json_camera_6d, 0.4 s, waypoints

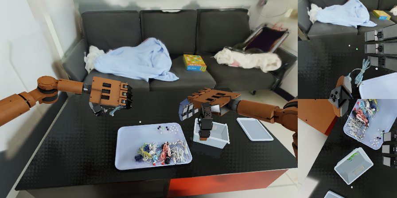R 224 131 604, 14 97 19, -40 23 -89, 114, tips -130 -32 146, -225 -161 110, -201 -193 108, -174 -219 95. L -213 42 766, -50 28 82, 61 -56 56, 69, tips -131 53 135, -168 137 124, -137 160 125, -109 183 116. Base. Camera 668, 0 -79 -61
{"right": {"position": [0.224, 0.131, 0.604], "rotation": [0.908, -0.045, -0.417, -0.396, 0.234, -0.888], "gripper": 0.114, "thumb": [-0.130, -0.032, 0.146], "index": [-0.225, -0.161, 0.110], "middle": [-0.201, -0.193, 0.108], "ring": [-0.174, -0.219, 0.095]}, "left": {"position": [-0.213, 0.042, 0.766], "rotation": [-0.619, -0.777, -0.113, 0.605, -0.564, 0.562], "gripper": 0.069, "thumb": [-0.131, 0.053, 0.135], "index": [-0.168, 0.137, 0.124], "middle": [-0.137, 0.160, 0.125], "ring": [-0.109, 0.183, 0.116]}, "base": [0.000, 0.000, 0.000]}

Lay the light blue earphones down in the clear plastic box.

{"right": {"position": [0.224, 0.131, 0.604], "rotation": [0.908, -0.046, -0.416, -0.395, 0.235, -0.888], "gripper": 0.114, "thumb": [-0.130, -0.032, 0.146], "index": [-0.226, -0.161, 0.109], "middle": [-0.201, -0.193, 0.108], "ring": [-0.174, -0.219, 0.095]}, "left": {"position": [-0.213, 0.042, 0.766], "rotation": [-0.619, -0.777, -0.113, 0.605, -0.564, 0.562], "gripper": 0.068, "thumb": [-0.131, 0.053, 0.135], "index": [-0.168, 0.137, 0.124], "middle": [-0.137, 0.159, 0.124], "ring": [-0.110, 0.183, 0.116]}, "base": [-0.003, -0.011, -0.040]}
